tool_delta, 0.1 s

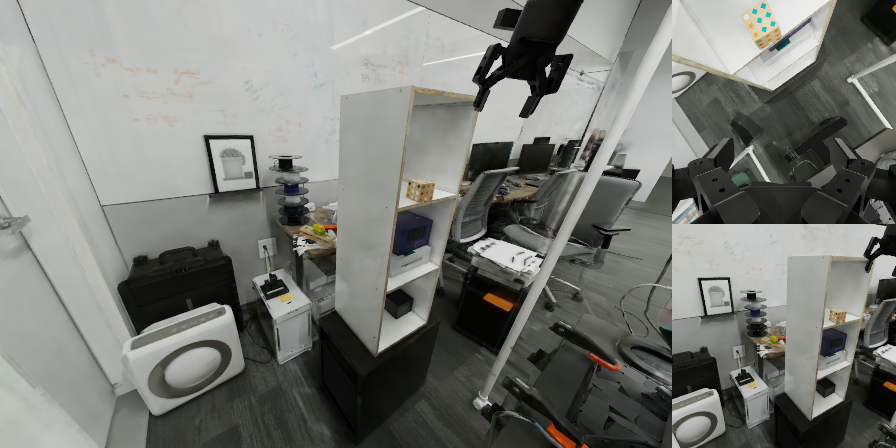R 327 -30 502, -9 98 17, 99 10 -5, 85. Camera 216, 1 40 91, 100 -3 0

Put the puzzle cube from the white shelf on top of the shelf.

R536494544505509492500
